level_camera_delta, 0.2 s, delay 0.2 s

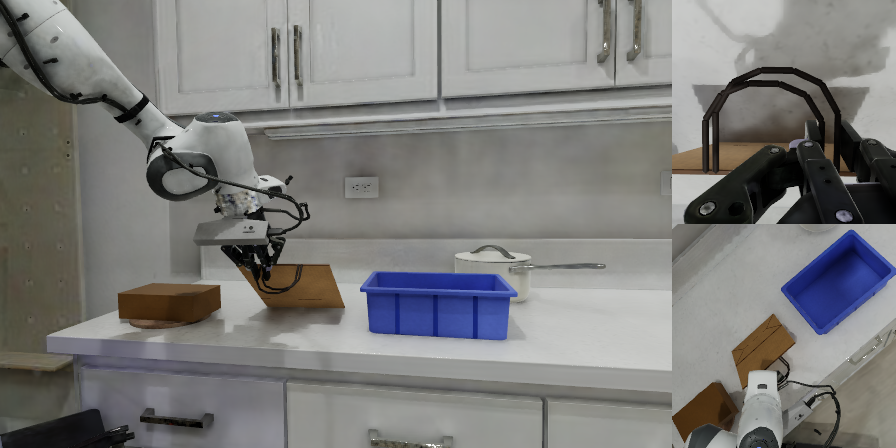R -161 145 852, 11 86 49, -98 2 18, 14. Camera 267, 0 5 100, 100 2 0

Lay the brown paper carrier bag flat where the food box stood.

R497562477468502508486
